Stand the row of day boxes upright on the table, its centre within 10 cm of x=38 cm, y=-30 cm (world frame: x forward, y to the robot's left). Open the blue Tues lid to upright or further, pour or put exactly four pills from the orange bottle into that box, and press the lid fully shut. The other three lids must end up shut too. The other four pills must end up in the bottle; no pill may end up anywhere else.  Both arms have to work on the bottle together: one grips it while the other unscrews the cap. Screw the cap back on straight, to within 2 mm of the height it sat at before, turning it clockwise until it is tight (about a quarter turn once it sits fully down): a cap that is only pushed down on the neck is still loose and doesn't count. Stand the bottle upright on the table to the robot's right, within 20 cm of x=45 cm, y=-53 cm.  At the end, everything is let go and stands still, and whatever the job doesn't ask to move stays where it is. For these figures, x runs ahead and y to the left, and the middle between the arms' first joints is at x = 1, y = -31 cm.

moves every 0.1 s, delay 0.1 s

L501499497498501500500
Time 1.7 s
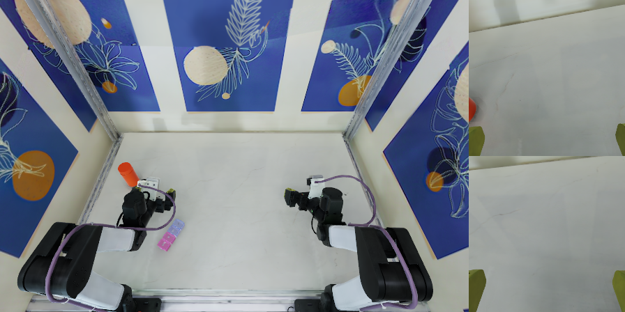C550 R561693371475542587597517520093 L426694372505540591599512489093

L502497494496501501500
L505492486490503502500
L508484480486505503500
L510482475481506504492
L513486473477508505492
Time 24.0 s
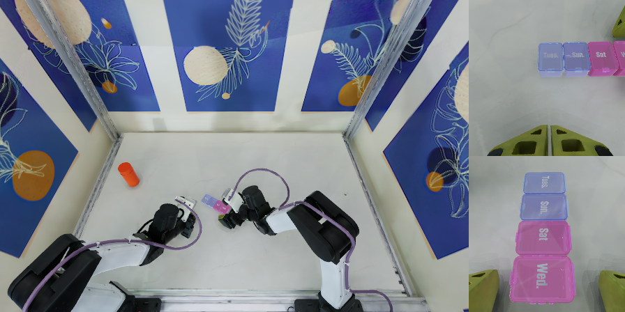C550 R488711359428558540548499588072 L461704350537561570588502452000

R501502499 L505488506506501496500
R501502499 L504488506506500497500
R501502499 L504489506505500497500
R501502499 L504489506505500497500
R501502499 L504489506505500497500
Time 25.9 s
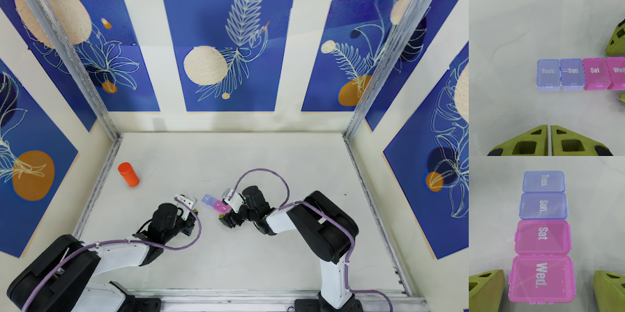C550 R488711359429558540548499588062 L462701352539557572587502451000

R501501499499499500490
R500501499499499500490 L501498501
R500501498499499500490
R499501498499499500490
R499501498500499500490
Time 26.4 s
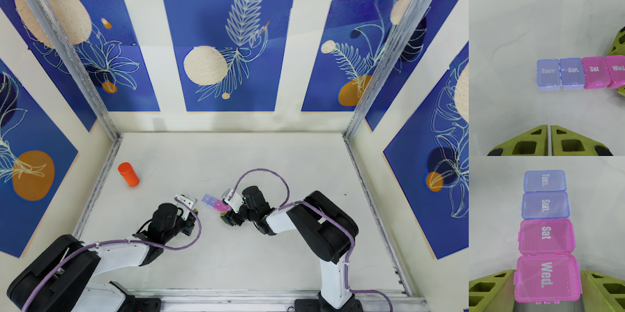C550 R488711359429558539548500588043 L462701352539557572587502451000

R500501498500499500490
R500501499500499500490
R500501499499500500495
R500501499499499500495
R500500499499499500495 L502503503
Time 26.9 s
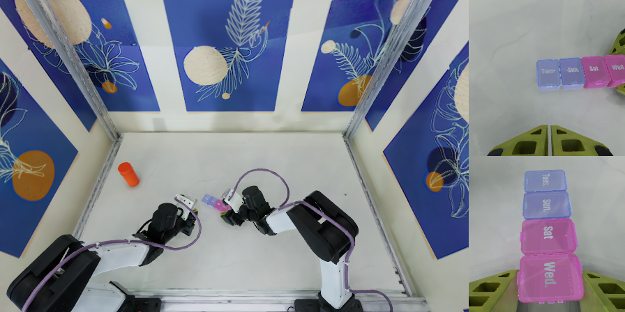C550 R488711359429558539548500588040 L462701352539557572587502451000

R500501499500499500505 L504507507
R499500498 L506516512
L509526516
L511524521
L513516525
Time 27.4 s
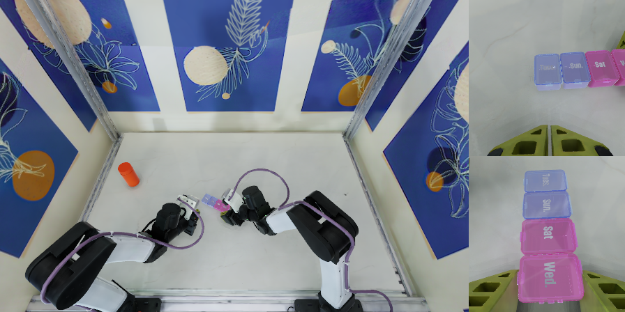C550 R488711359429558539548500588040 L464707354539558571587502451000

L514506527503500498500
L514503527503500498500
L512504524
L510507521
L506507514
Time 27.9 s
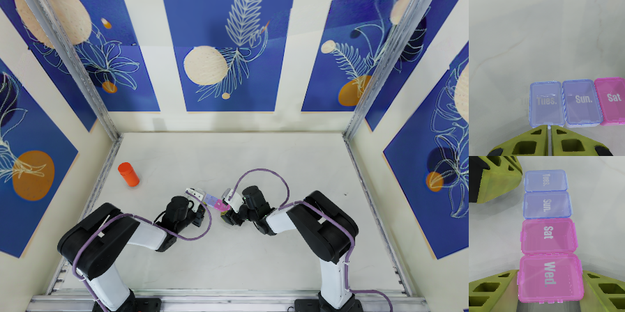C550 R489711359429558540549499587040 L469708363540555573587502451000

R497501495 L503504510
R495500493 L501500506
R495500493499497500500 L500497505
R495500493499497500500 L500494505
R495500493499497500500 L500491504
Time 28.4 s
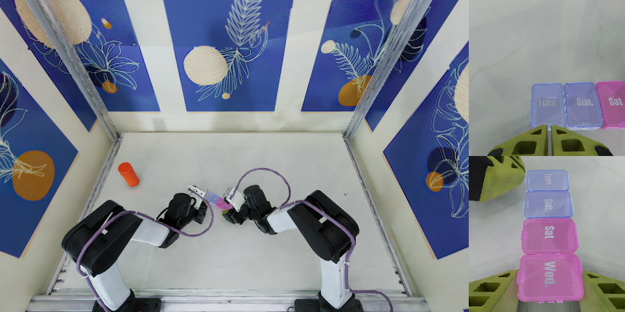C550 R490711361430558542550499586039 L471708365541555573587502450000

R495500493499497500500 L499491504
R497501495 L498494502498499502500
L497498499496499502500
R502501501 L497499499496499503500
R502501502 L497500499496499502500
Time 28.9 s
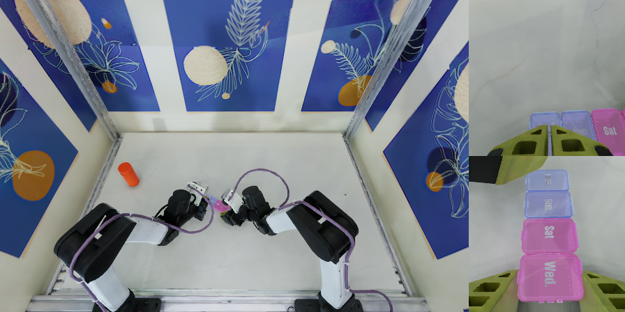C550 R488711358428558538547500588039 L471703367541553574587502450000

R502501502 L497502500496499502500
R502501502 L497505499496499502500
R502501502 L497506499496499503500
R502501502 L497505499497499502500
R502501502 L497504500497499502500
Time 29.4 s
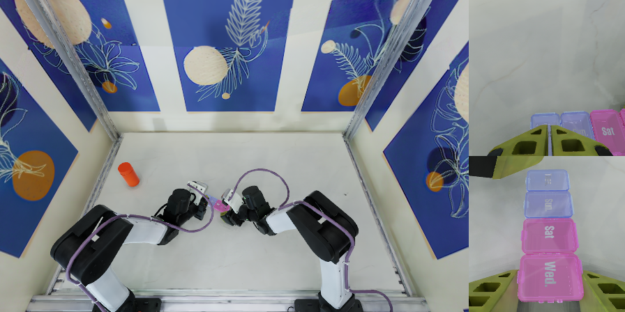C550 R488711358428558538547500588039 L471702367541554574587501450000

R502501502 L497504500497499502500
R502501502 L497504500497499502500
R502501502 L497504500497499502500
R502501501 L497504500497499502500
R502500502 L497504500497499502500
R502501501 L497503500497499502500
R502500501 L498502500
R502500501 L498501500
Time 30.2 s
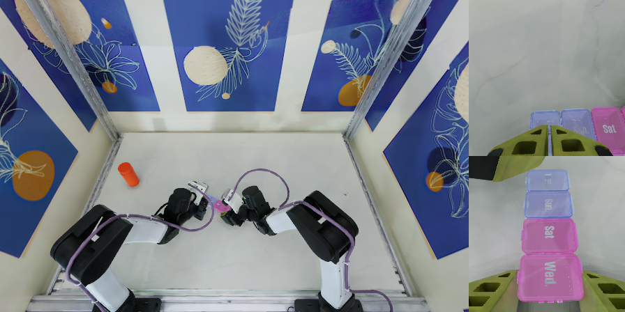C550 R488711358428558538547500588039 L471703366540556573587502450000

R502500501 L498501500
R502501501
R502500502
R502500501
R502501501
R502500501
R502501501
R502500501
R502501501
R502500501
R502500501
R502501501 L501500504
R502500501 L503501508
R502501501 L506500512
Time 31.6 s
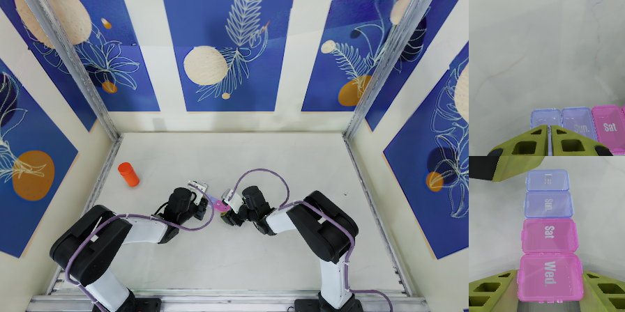C550 R488711358428558538547500588039 L471703367540556572587502451000

R502500501 L506503512
R502500501 L505510509
R502501501 L503516506496500502500
R502501501 L502519504495500502500
R502501501 L502518504496500502500
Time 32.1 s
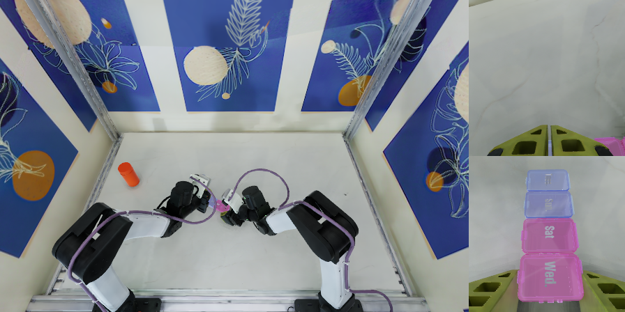C550 R488711358428558538547500588039 L474698372541553574587501451000

R502500501 L503515505496500502500
R502501501 L503515504496500502500
R502500501 L502515502496500502500
R502500501 L501517500496500502500
R502501501 L500519498496500502500
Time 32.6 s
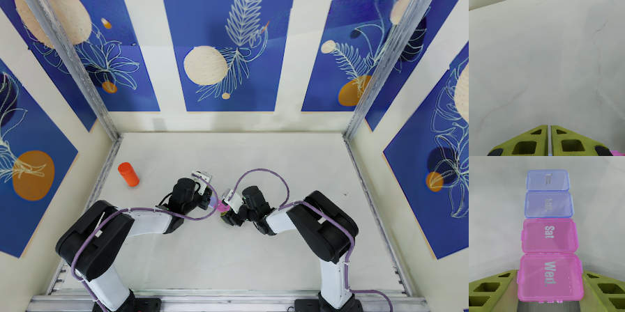C550 R488711358428558538547500588039 L475697374541552575587501451000

R502501501 L500519498496500502500
R502500501 L500518498496500502500
R502500501 L500518498496500502500
R502501501 L500518498496500502500
R502500501 L500518498496500502500
R502501501 L500518498496500502500
R502501501 L500515498497500502500
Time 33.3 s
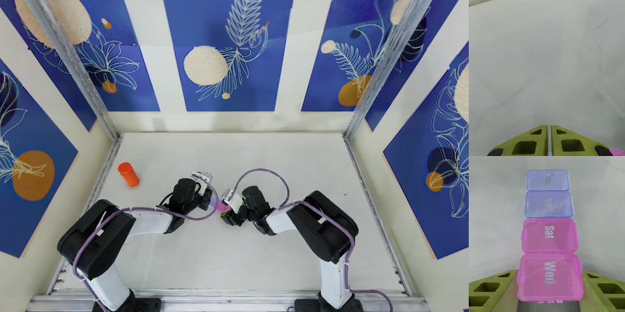C550 R488711358428558538547500588039 L475700374540555573587502451000

R502500501 L500507499
R502501501
R502501501
R502500501
R501500501
R502501501
R502500501
R502501501
R502500501
R502500501
R502500501
R502501501
R502500501
R502501501
R502500501
R502501501 L498495496
R502501501 L496490492
R502501501 L489486479
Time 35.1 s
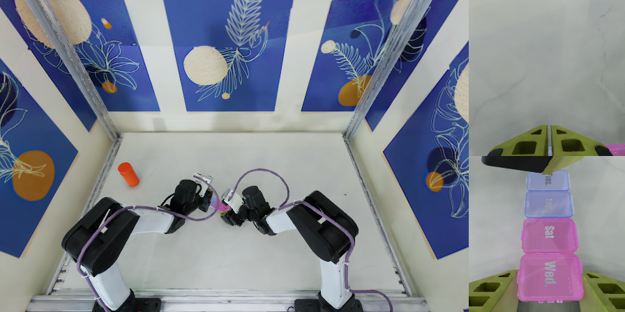C550 R488711358428558538547500588039 L475702374539556573587502451000

R502501501 L483481467
R502500501 L482483466
L483491468
L484502470
R502501501 L484508470
